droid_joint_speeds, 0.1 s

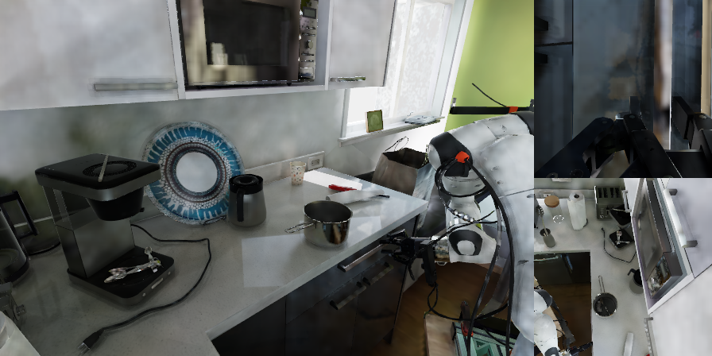R joints -46 38 -33 -131 112 95 -62, 302 -480 -83, 94 -11 -32, 30 -15 94, 35. Camera 323 539 561, 40 -84 -36, -90 -43 0

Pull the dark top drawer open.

[-0.01, -0.01, 0.01, -0.01, -0.01, 0.00, 0.00, 0.59]
